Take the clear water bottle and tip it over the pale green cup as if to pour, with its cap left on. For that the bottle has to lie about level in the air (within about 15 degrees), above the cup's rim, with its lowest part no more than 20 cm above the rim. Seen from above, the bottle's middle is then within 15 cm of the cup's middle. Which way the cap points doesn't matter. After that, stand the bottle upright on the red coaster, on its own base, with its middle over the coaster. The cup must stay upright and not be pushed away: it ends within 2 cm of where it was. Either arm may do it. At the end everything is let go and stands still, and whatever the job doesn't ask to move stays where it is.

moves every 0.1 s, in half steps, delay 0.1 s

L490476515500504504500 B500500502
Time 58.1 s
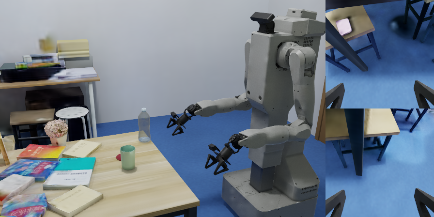C520 R516730776425564482463483591089e659695822 L565727637431563464464514592089e703696700 E500542

R499496497 L479448533503510510500
R499496497 L466430551502514511500
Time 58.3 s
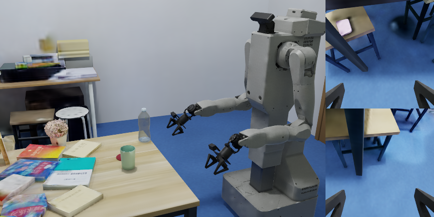C520 R516730776425564482463483591089e659695822 L565724638429561465465512593089e703696700 E500542

L458428565501516513500
L453430574502514511500
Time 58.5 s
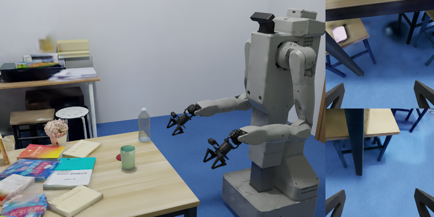C520 R516730776425564482463483591089e659695822 L561718645425559470470510595089e703696700 E500542

L450426575504514512500
L442424587503514514500
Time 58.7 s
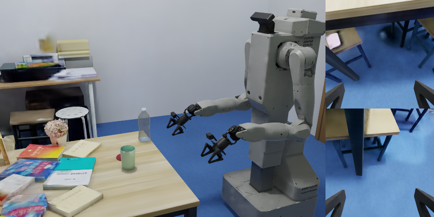C520 R516730776425564482463483591089e659695822 L557712651422557473473509596089e701696701 E500542

L438424592503514514500
L439428593501514513500
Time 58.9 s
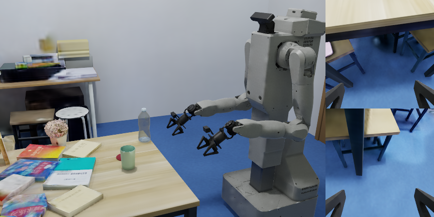C520 R516730776425564482463483591089e659695822 L551705660418553478478506597089e698696703 E500542

L439428593501514513500
L448436576502512511500
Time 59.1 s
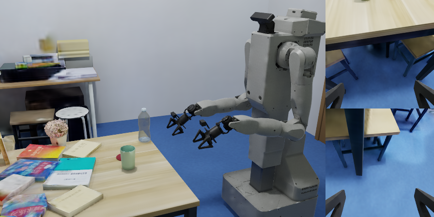C520 R516730776425564482463483591089e659695822 L546699669415550482482504598089e695696705 E500542

L454446564503510510500
L461454558501508509500
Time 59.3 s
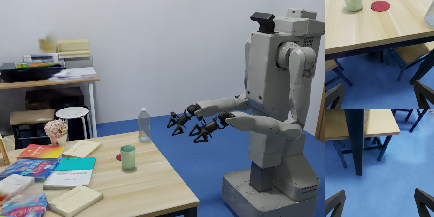C520 R516730776425564482463483591089e659695822 L541694676413548486485502599089e691696707 E500542

L475470538500506506500
L474470540500506506500
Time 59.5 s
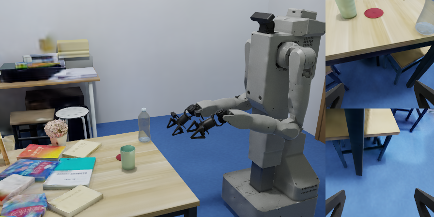C520 R516730776425564482463483591089e659695822 L539691680412546488487502599089e689695708 E500542

L469464548501508509500
L465458553501510509500e475496493
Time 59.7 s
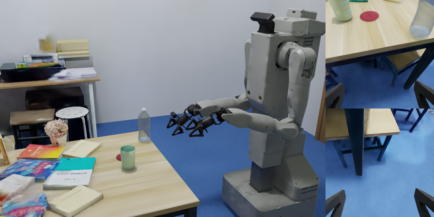C520 R516730776425564482463483591089e659695822 L537689683411544489489502599089e687695709 E500542

L466460551501510509500e475496488
L472466541501508509500
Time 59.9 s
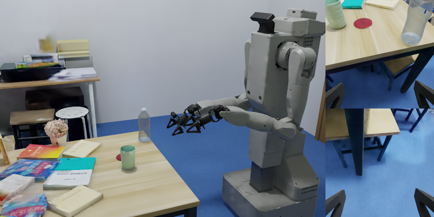C520 R516730776425564482463483591089e659695822 L533684690409541494493499600089e685695709 E500542

L477476528500506506500
L482480525500504504500
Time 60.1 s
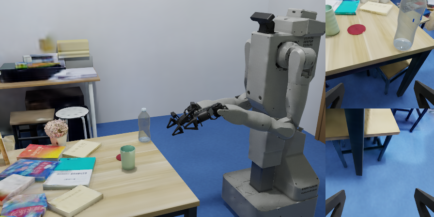C520 R516730776425564482463483591089e659695822 L531683691408540494494500600089e684695708 E500542

L487486518
L482478530501508509500e490498481
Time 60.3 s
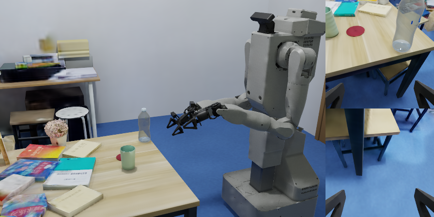C520 R516730776425564482463483591089e659695822 L530681693408539495495499600089e683695708 E500542

L477472538500512511500e486498474
L484478526499510508500
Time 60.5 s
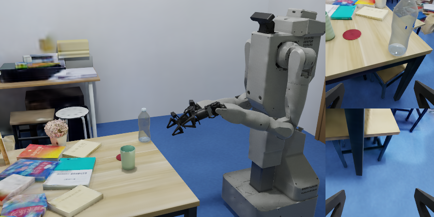C520 R516730776425564482463483591089e659695822 L528679699407536500499498600089e682694707 E500542

L493488502
L496496499
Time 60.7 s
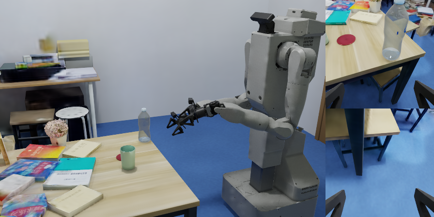C520 R516730776425564482463483591089e659695822 L527677698406534500499498600089e681694706 E500542

hold
hold
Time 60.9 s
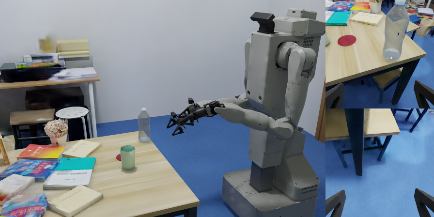C520 R516730776425564482463483591089e659695822 L527678698406534500499498600089e681694706 E500542

hold
hold
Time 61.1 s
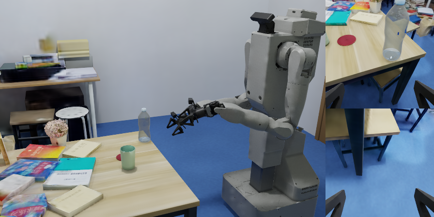C520 R516730776425564482463483591089e659695822 L527678698406534500500498600089e681694706 E500542

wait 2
B504497500
B508494500
B511490500
B513488500
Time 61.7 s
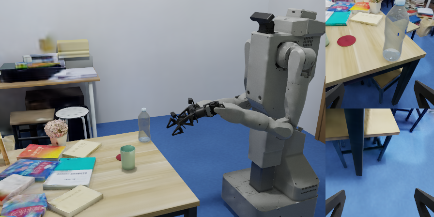C520 R515730776425564482463483591089e657695823 L526678699406534500500498600089e680694706 E500542

B514487500
B514486500
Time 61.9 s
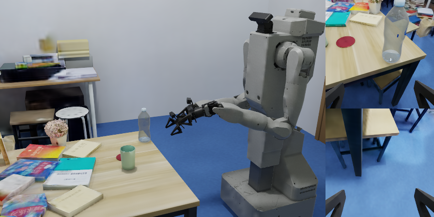C520 R513730777425564482463483591089e655695823 L524678699406534500500498600089e678694707 E500542

B514486500
B515486500
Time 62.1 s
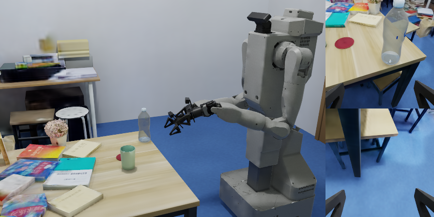C520 R510730778425564482463483591089e653695824 L521678700406534500500498600089e675694708 E500542

B515486500
B515486500
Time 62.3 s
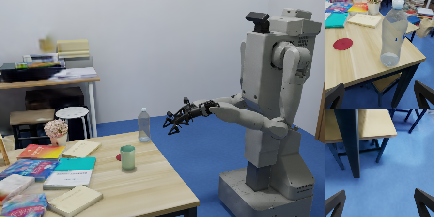C520 R508730779425564482463483591089e651695825 L519678701406534500500498600089e673694709 E500542

B514486500
B514487500
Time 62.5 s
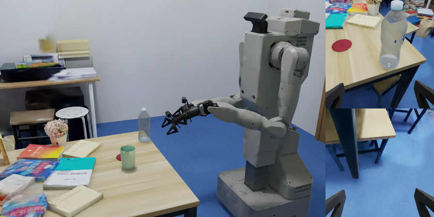C520 R506730779425564482463483591089e648695826 L517678702406534500500498600089e671694710 E500542

B514487500
B514487500
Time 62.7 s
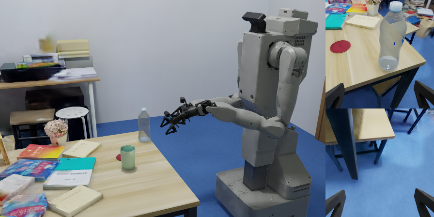C520 R504730780425564482463483591089e646695827 L515678703406534500500498600089e669694710 E500542

B514486500
B515486500
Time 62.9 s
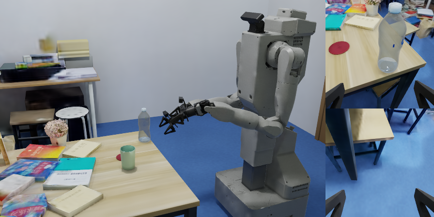C520 R501730781425564482463483591089e644695828 L512678704406534500500498600089e666694711 E500542

B515486500
B515486500
